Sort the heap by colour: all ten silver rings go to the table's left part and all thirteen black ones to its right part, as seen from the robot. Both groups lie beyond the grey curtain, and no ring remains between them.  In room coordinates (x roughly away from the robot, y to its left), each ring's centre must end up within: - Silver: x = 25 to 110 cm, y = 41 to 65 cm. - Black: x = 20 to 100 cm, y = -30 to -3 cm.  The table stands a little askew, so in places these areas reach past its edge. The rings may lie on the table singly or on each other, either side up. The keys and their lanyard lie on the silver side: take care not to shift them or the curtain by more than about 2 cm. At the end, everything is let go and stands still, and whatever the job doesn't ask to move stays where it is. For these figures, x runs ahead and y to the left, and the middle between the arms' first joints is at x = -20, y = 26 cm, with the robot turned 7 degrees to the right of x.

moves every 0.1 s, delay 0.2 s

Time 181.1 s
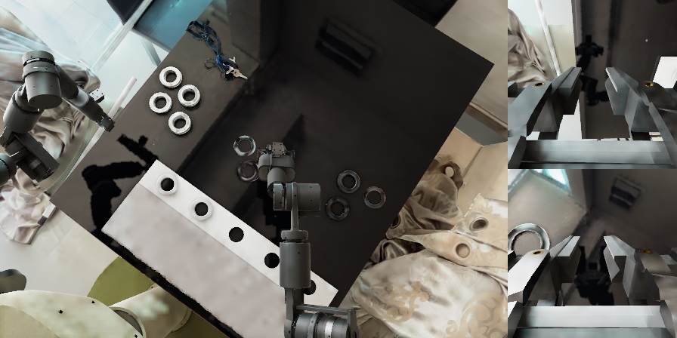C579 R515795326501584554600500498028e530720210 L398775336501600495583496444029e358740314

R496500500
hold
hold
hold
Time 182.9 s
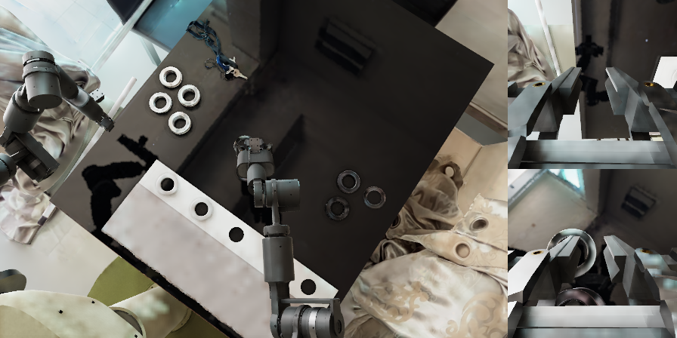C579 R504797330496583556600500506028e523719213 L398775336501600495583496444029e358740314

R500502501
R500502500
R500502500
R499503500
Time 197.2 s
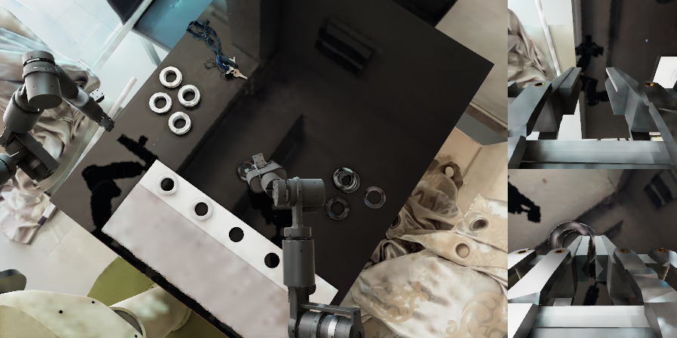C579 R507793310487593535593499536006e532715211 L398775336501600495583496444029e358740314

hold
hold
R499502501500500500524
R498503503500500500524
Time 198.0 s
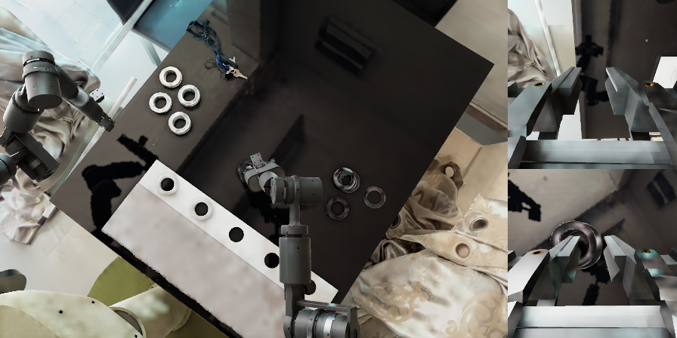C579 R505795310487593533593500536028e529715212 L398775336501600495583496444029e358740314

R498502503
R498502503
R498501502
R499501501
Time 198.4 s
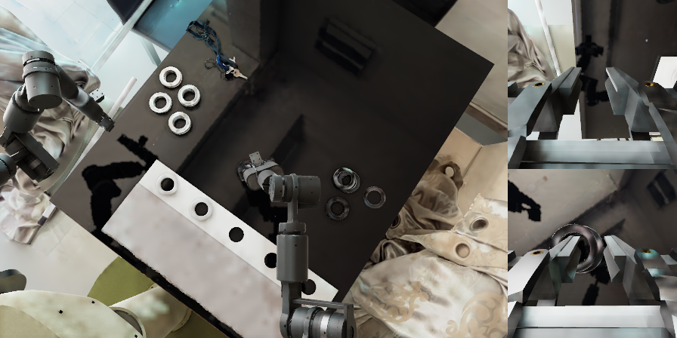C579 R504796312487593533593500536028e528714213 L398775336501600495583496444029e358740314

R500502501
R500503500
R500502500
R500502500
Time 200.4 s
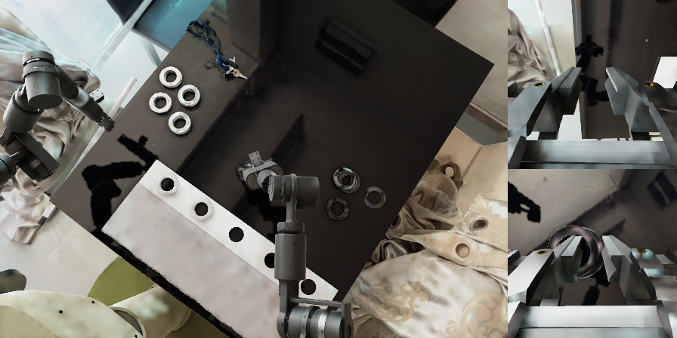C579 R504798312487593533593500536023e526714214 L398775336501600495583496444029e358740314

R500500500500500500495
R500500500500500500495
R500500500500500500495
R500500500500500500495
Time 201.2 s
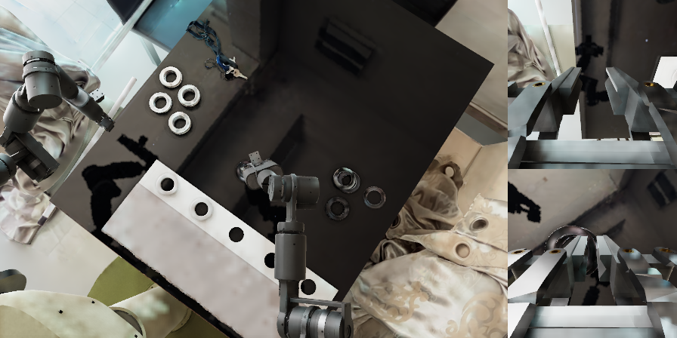C579 R504798312487593533593500536011e526714214 L398775336501600495583496444029e358740314

R500494500500500500495
R500488500500500500508
R500486500
R501486500
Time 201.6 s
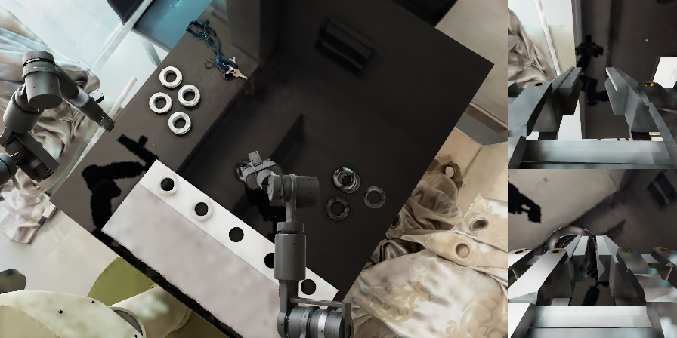C579 R503797313486593534593501536009e526714214 L398775336501600495583496444029e358740314

R500491500
R500496500
hold
hold
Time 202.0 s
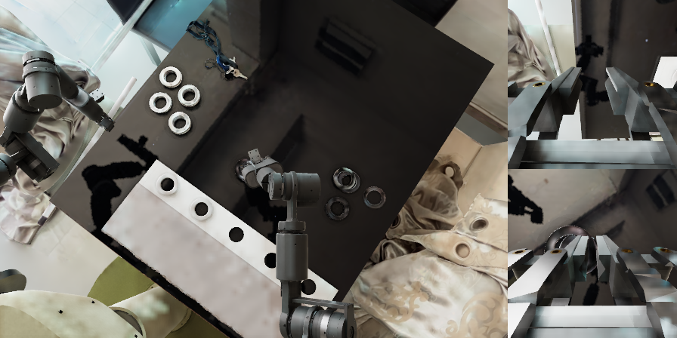C579 R504792313486593534593500536009e528712214 L398775336501600495583496444029e358740314

hold
R512501500500503500500e505502498
R546501501500513501500e514504493
R591502497500525501500e526506488
R628504486499534500500e535507482
R648504471499539500500e539507478
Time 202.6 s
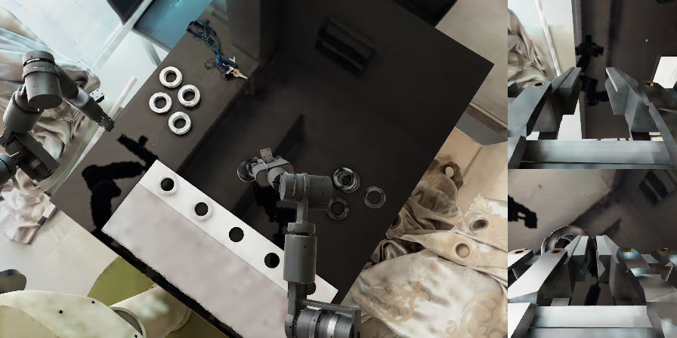C579 R517791314490593536597501523010e532713212 L398775336501600495583496444029e358740314

R651503455499540500500e539506475
R639502443499537499500e536504475
R610500445499530499500e529502478
R567500462499518499500e517500487
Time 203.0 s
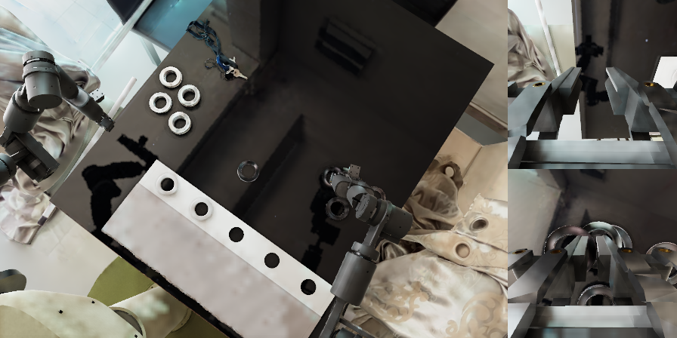C579 R577793300510593535595502468010e547715204 L398775336501600495583496444029e358740314

R526500484500507499500e507500495
R504500497
hold
hold
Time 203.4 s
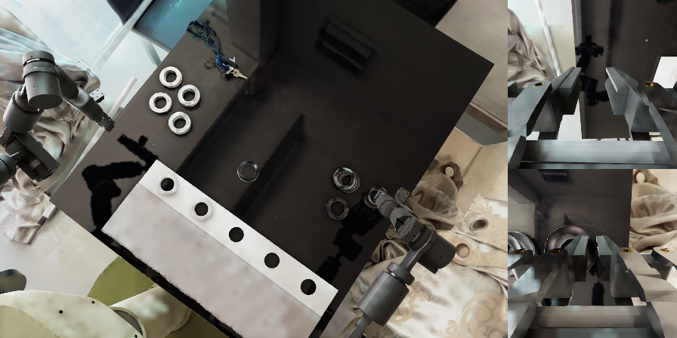C579 R602792288519593531585500447010e554716198 L398775336501600495583496444029e358740314

hold
R500502500
R500503500
R500503500
R500504500
R500504500
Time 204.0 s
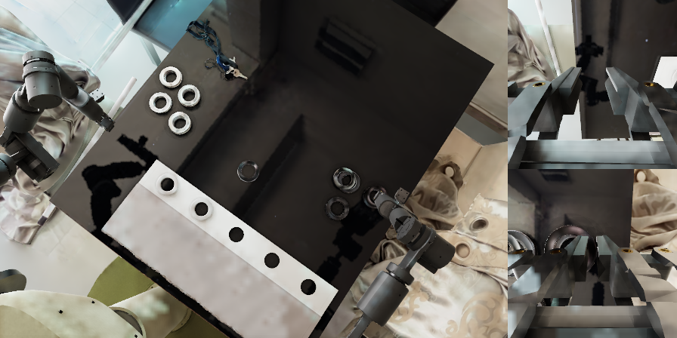C579 R602793288519593531585500447010e554716198 L398775336501600495583496444029e358740314

R500503500
R500502501
R500502501
R500502500
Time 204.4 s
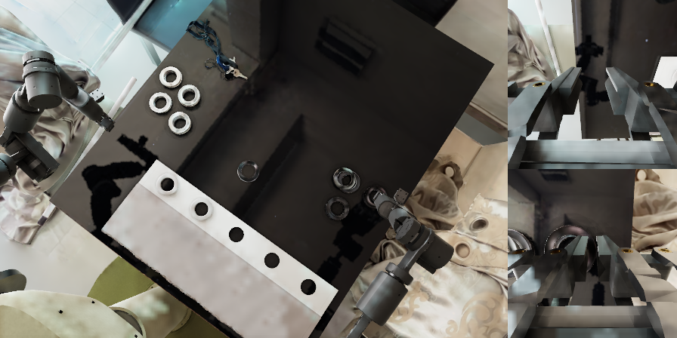C579 R602795287519593530585500447010e554717198 L398775336501600495583496444029e358740314

R500502500
R500502500
R501502500
R501502500
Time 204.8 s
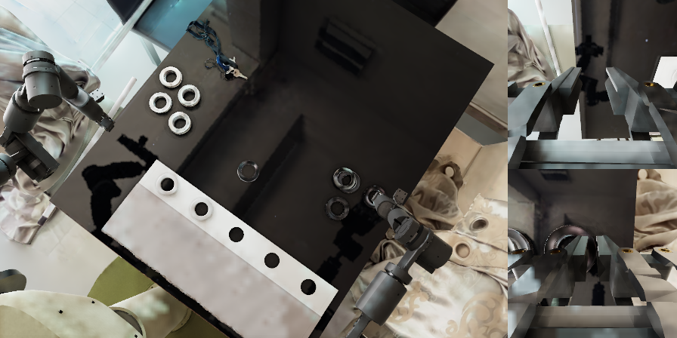C579 R601795287519593530585500447010e554717198 L398775336501600495583496444029e358740314

R500503500
R500502501
R500502500
R500501500
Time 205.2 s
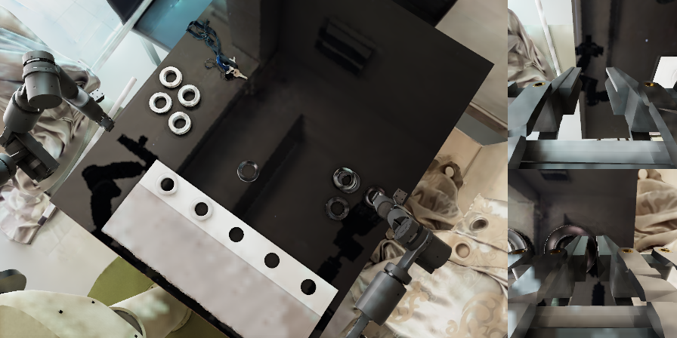C579 R602797287519593530585500447010e554717198 L398775336501600495583496444029e358740314

hold
hold
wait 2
R500501500500500500521
R500500500500500500521
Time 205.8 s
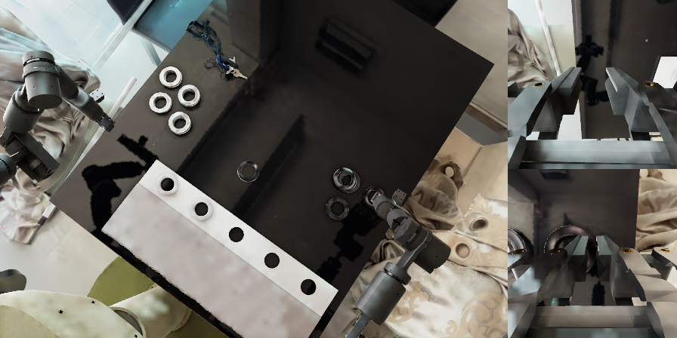C579 R601797287519593530585500447010e553717198 L398775336501600495583496444029e358740314

R500500500500500500516
hold
hold
hold
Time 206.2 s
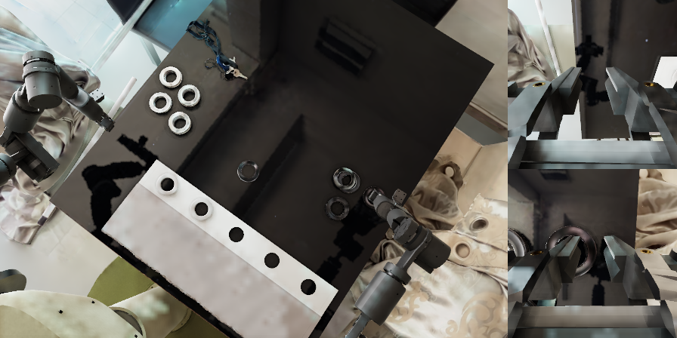C579 R602797287519593530585500447028e553717198 L398775336501600495583496444029e358740314

hold
R500494500
R500488500
R500486500
R500486501
R500491500
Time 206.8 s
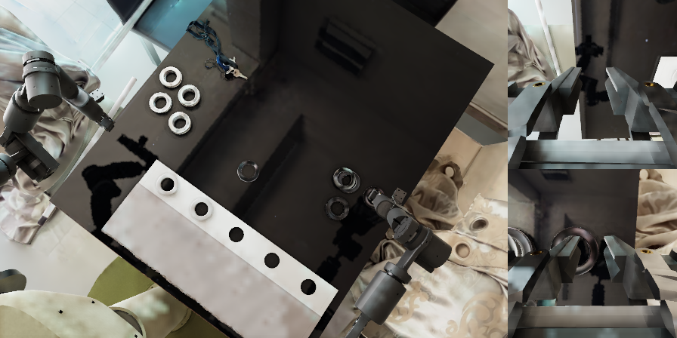C579 R601795288519593530585500447028e554717198 L398775336501600495583496444029e358740314

R500496500
hold
hold
hold
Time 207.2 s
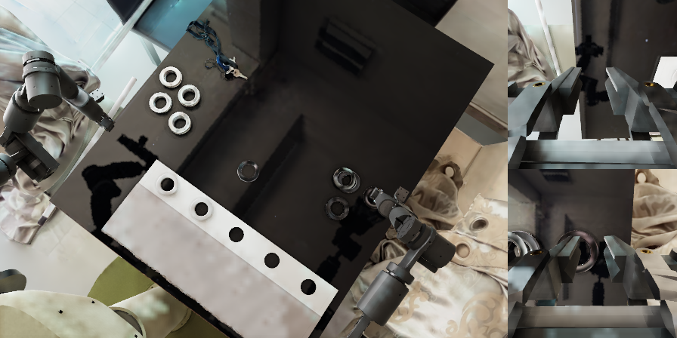C579 R601791288519593531585500447028e554716199 L398775336501600495583496444029e358740314

R490501506500498500500e497499503
R463502521500492500500e490499508
R429502537500484500500e481500515
R397502547500478501500e472501520
R375503545500475501500e467500521
R365503536500473500500e466500519
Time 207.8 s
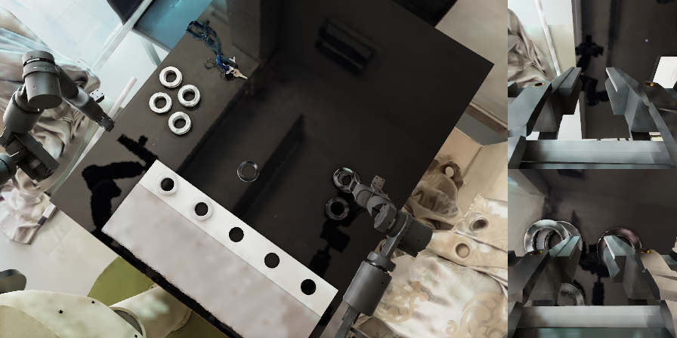C579 R580792298513594533592500461028e549716202 L398775336501600495583496444029e358740314

R368504521500473500500e467500517
R383504508499476500500e471499514
R410504499499481500500e476497511
R446502498500489500500e486498506
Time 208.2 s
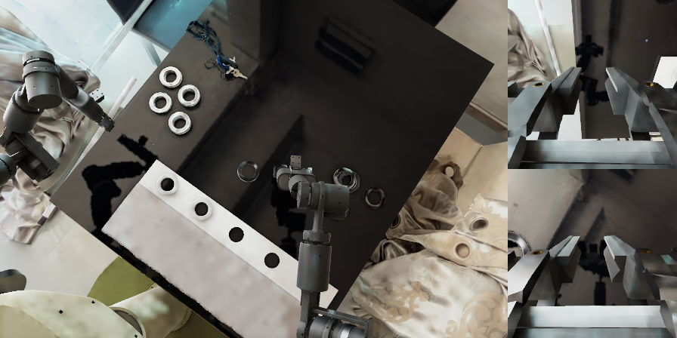C579 R532794309501594535600501494028e536716209 L398775336501600495583496444029e358740314

R479501499500496500500e494499503
R497500500
hold
hold
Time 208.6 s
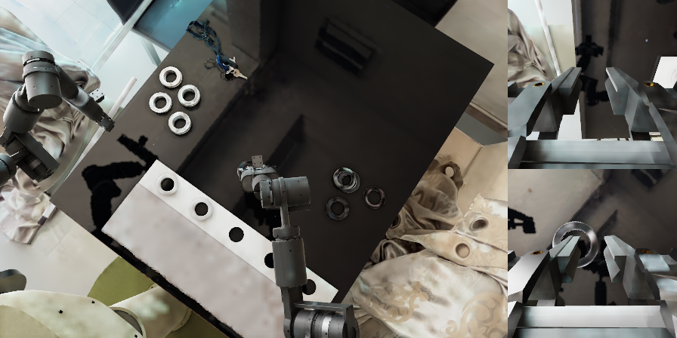C579 R506795309495594534599501513028e530716212 L398775336501600495583496444029e358740314

hold
R499501502
R500503503
R500503504
R500503504
R500502504
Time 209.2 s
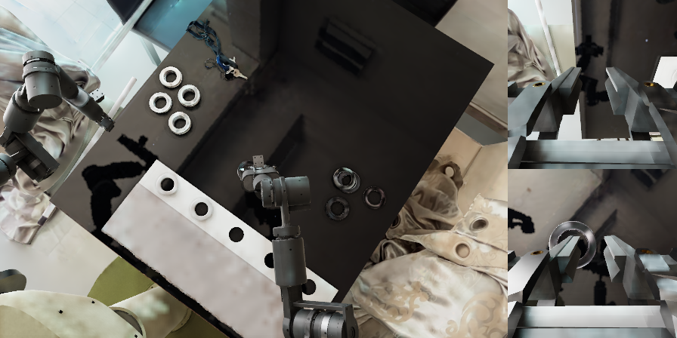C579 R507796309495594533599501512028e529715212 L398775336501600495583496444029e358740314

R499502503
R499502503
R500502503
R500501502
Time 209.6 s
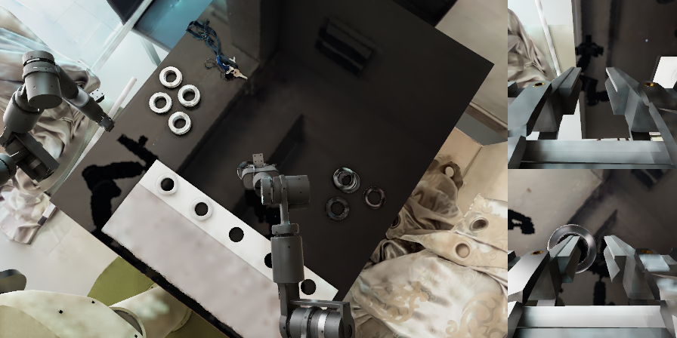C579 R507797311495594533599501512028e527715213 L398775336501600495583496444029e358740314

R500501501
R500502500
R500502500
R500502500
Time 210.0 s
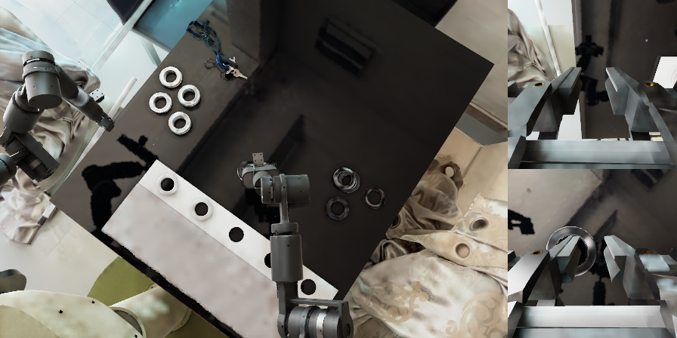C579 R507797311495594534599501512028e527714213 L398775336501600495583496444029e358740314

R500502500
R500503500
R500503500
R500503500
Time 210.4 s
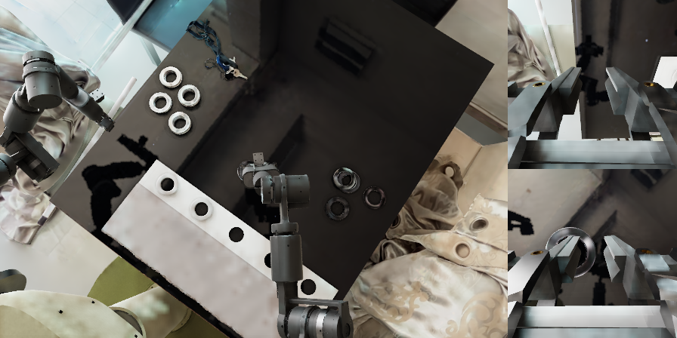C579 R507798311495594534599500512028e527714213 L398775336501600495583496444029e358740314

R500502500
R500502500
hold
hold
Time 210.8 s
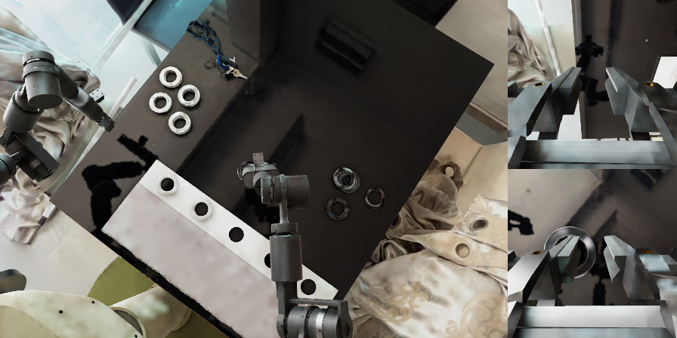C579 R507799311495594534599500512028e526715213 L398775336501600495583496444029e358740314

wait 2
R500501500500500500495
R500501500500500500495
R500500500500500500495
R498503498499500500495
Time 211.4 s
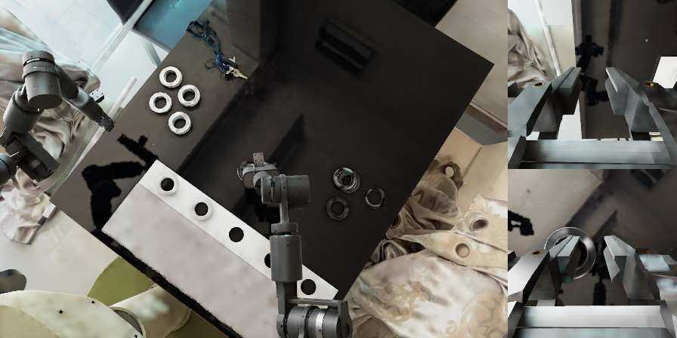C579 R507798312495594534599500512027e526715213 L398775336501600495583496444029e358740314

R499501499500500500495
R500500500500500500495
R500500499500500500495
R500500500500500500495
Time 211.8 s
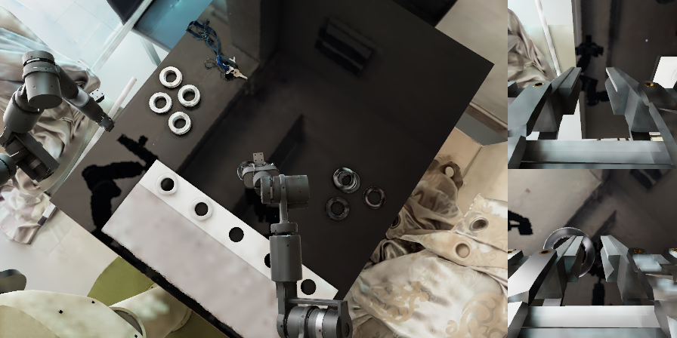C579 R507798312496594534599500512020e526715213 L398775336501600495583496444029e358740314

R500501500500500500495
R500499500500500500495
R500500500500500500495
R500500500500500500495
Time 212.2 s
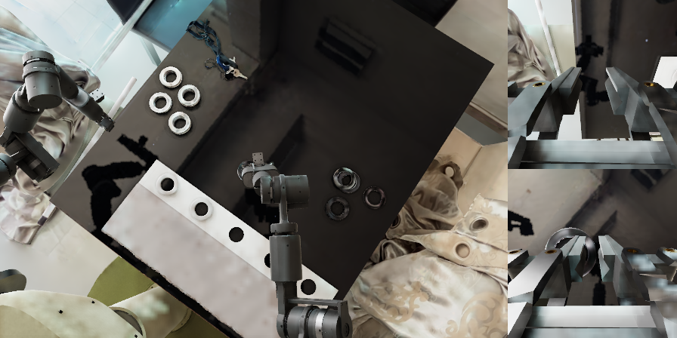C579 R507798312495594534599500512014e526715213 L398775336501600495583496444029e358740314

R500500500500500500495
R500500500500500500495
R500494500500500500495
R500488500500500500495
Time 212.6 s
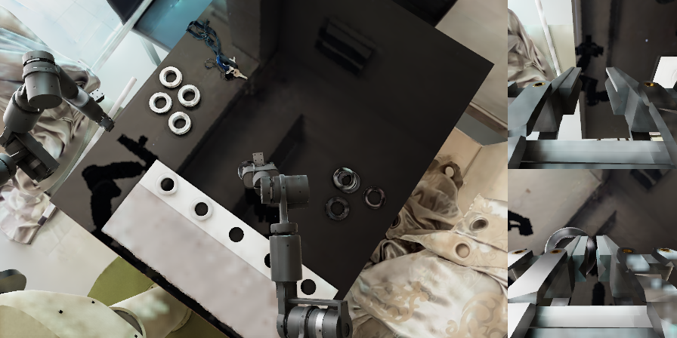C579 R507798312496594534599500512010e526714213 L398775336501600495583496444029e358740314

R500486499500500500495
R500485500500500500508
R501491500
R501497500
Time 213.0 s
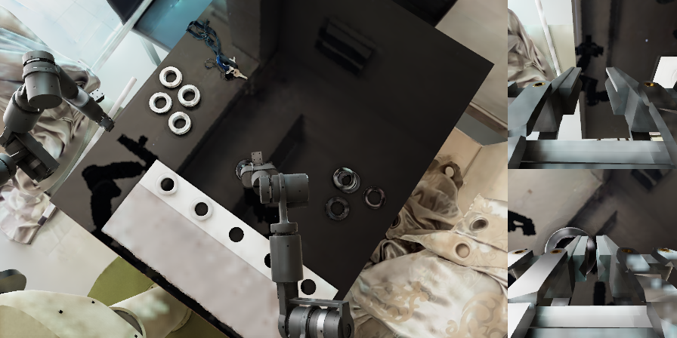C579 R506795311495594534599501513010e527714213 L398775336501600495583496444029e358740314

hold
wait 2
R508499501500502500500e501499500
R530498504500508500500e506499499
R558497505501515500500e512499496
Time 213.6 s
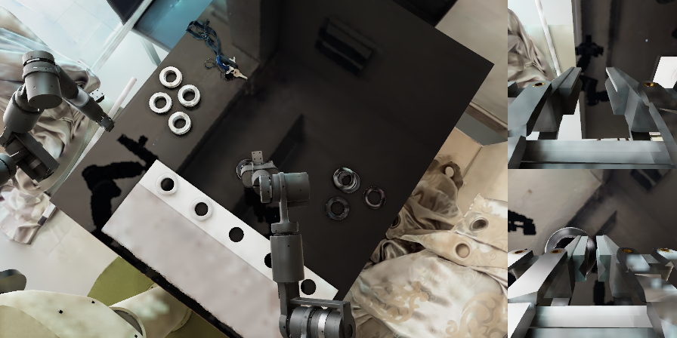C579 R506793311495594534599500513010e527713214 L398775336501600495583496444029e358740314

R584497500501521500500e519500493
R603499492500526500500e523499492
R613500481500529500500e525498491
R614501470499529500500e527498489
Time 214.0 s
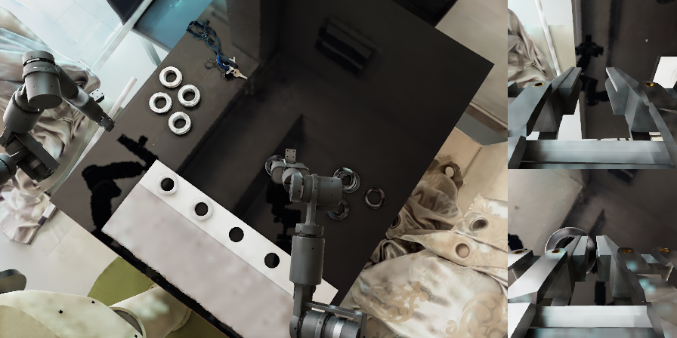C579 R528791313502594535600501493010e532712212 L398775336501600495583496444029e358740314

R610503460498528500500e525496489
R596504455498526501500e524496488
R578504456498522501500e522497488
R557503463499517501500e517498490
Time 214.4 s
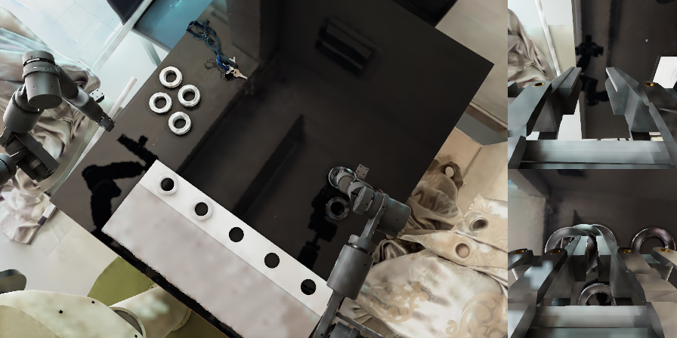C579 R580792300517594529585501448010e544711208 L398775336501600495583496444029e358740314

R533502477499510500500e511500492
R512501490499503500500e504500497
R502500498
hold
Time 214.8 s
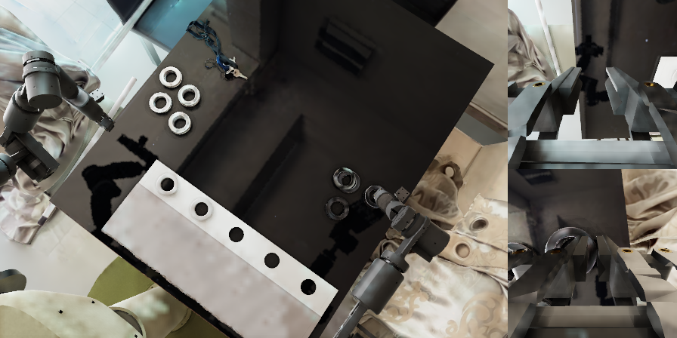C579 R601793287522595523573500431010e550710204 L398775336501600495583496444029e358740314

hold
hold
R500501501
R500503500
R500502500
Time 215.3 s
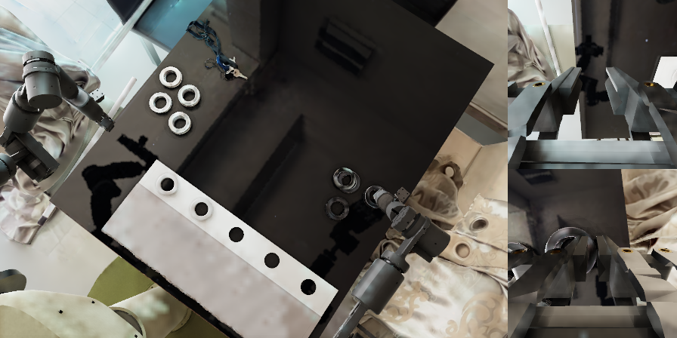C579 R601794286521595522573500431010e550710205 L398775336501600495583496444029e358740314

R500503500
R500503500
R500502501
R500502501
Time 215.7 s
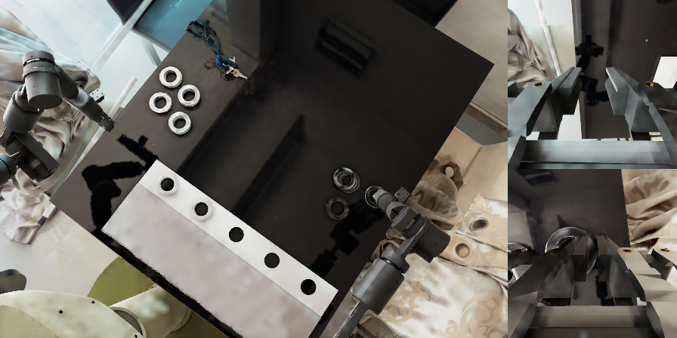C579 R602794287521595523573500431010e550709205 L398775336501600495583496444029e358740314

R500502500
R500502500e500504499
R500503500
R499503500
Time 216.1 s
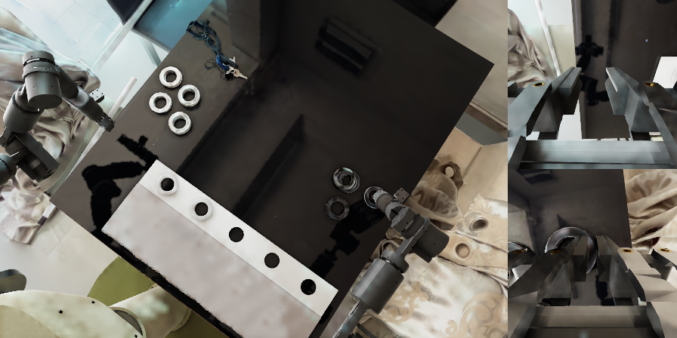C579 R601795286521595522573500431010e550709205 L398775336501600495583496444029e358740314

R500503501
R500503500
R500502500e501503498
hold
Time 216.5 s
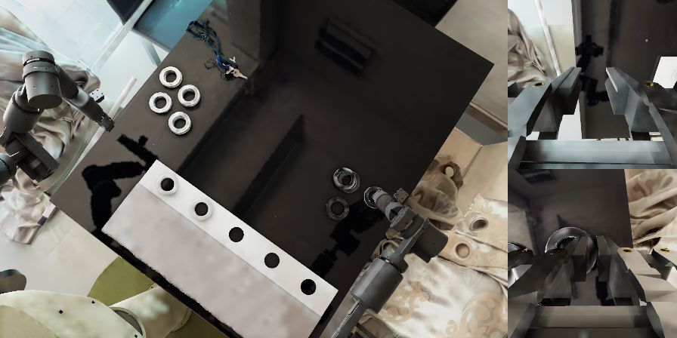C579 R601797286521595523573500431010e549710205 L398775336501600495583496444029e358740314

hold
hold
hold
R500501500500500500521
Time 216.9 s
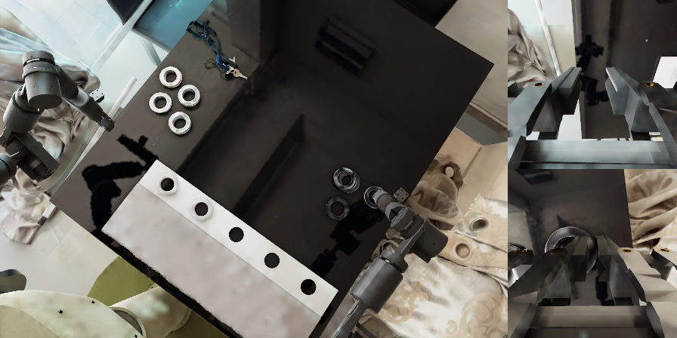C579 R602796287521595523573500431010e549710205 L398775336501600495583496444029e358740314

R500501500500500500521
R499500500500500500516
hold
hold
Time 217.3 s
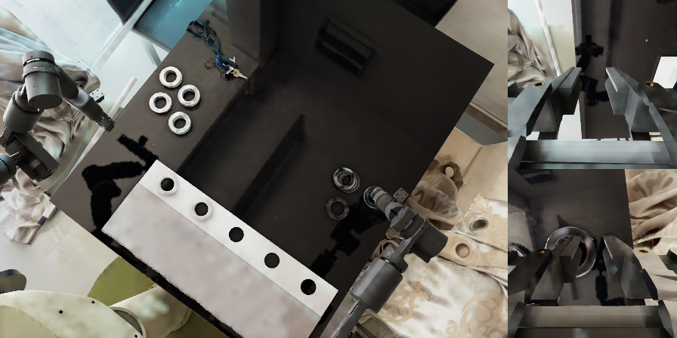C579 R602797287521595523573500431026e549710205 L398775336501600495583496444029e358740314

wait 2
R500494500
R500488500
R500486500
R500486500
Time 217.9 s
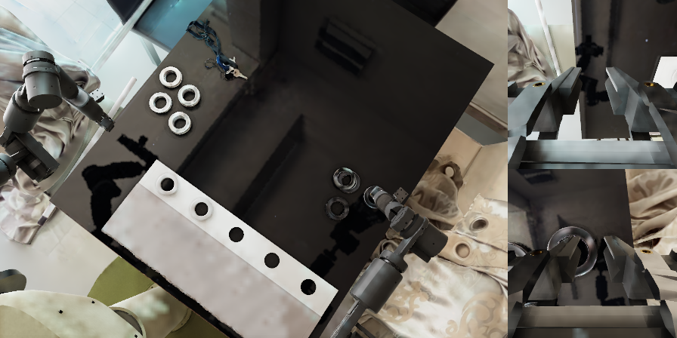C579 R601796287521595523573500431028e549710205 L398775336501600495583496444029e358740314

R500491500
R500496500
hold
hold
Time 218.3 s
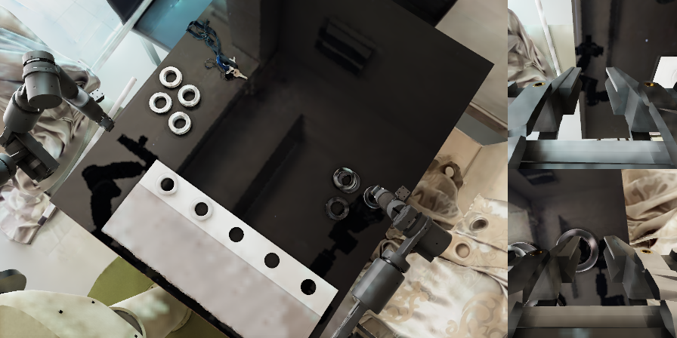C579 R601791287521595523573500432028e550710205 L398775336501600495583496444029e358740314

hold
Re501503498
R499498497501501501500e502505496
R497495493501502503500e504509493
R496493488500502505500e505509492
R494490486501502506500e507511490
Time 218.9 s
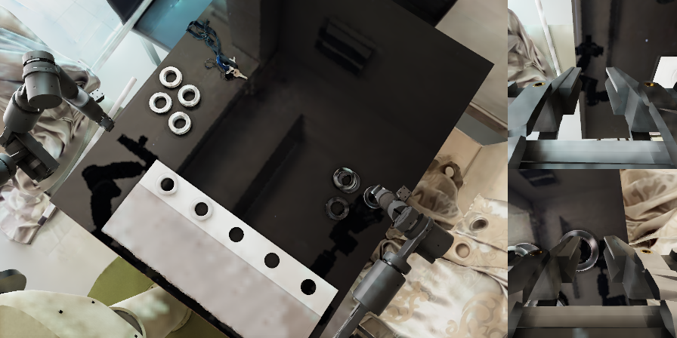C579 R600789287520595524572502431028e551711203 L398775336501600495583496444029e358740314

R491488482501502506500e509515485
R488487476500502506500e509516483
R485485472499501506500e509516482
R481485467499499507500e510517480
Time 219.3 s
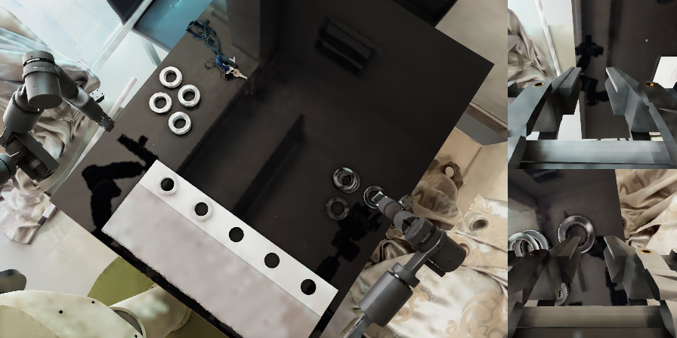C579 R597784280513596524570508429028e554716199 L398775336501600495583496444029e358740314

R478484463498498506500e510517478
R476485458497497505500e509517477
R473487453496495504500e508517476
R472489449494495503500e508516476
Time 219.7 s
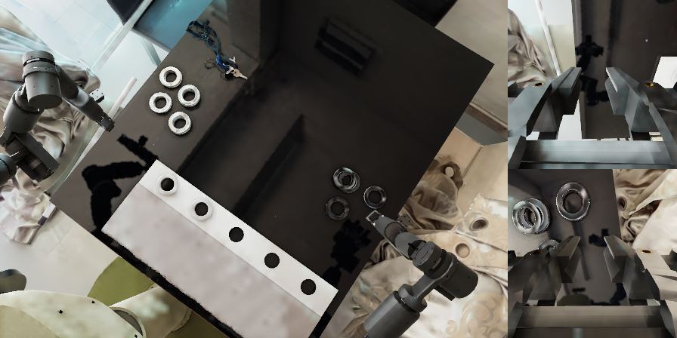C579 R589777266504597522570513430028e558723190 L398775336501600495583496444029e358740314

R473491447493494502500e507513476
R474493446493494501500e507512477
R477495446492494500500e505511478
R480496449492493499500e504509480
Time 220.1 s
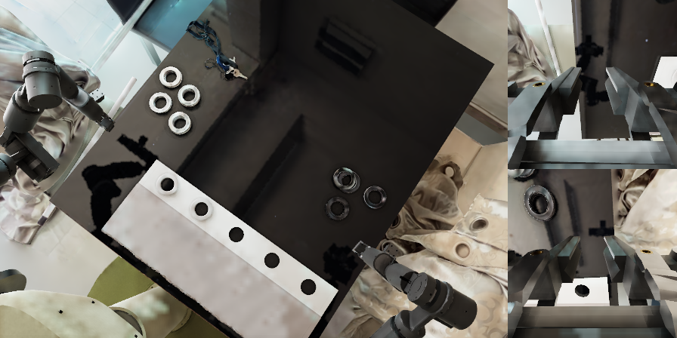C579 R579773247499599515575511434028e561729182 L398775336501600495583496444029e358740314

R483497455493494498500e504508483
R487499462494496498500e503506486
R491500471495497499500e502504489
R495499483497498499500e501502494
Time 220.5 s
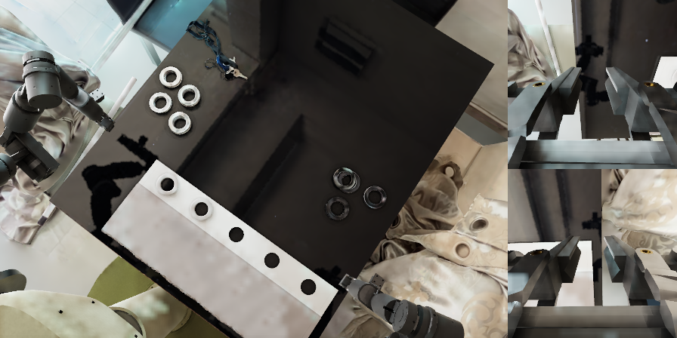C579 R570771224500600503581502441028e563733173 L398775336501600495583496444029e358740314

R498499493e500501498
hold
hold
hold
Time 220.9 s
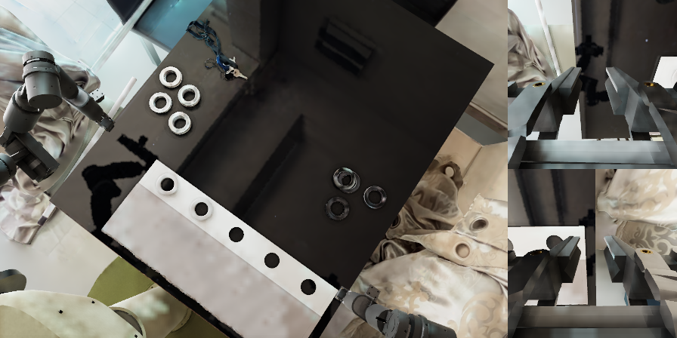C579 R568771218501600499582499443028e564734171 L398775336501600495583496444029e358740314

hold
hold
hold
hold
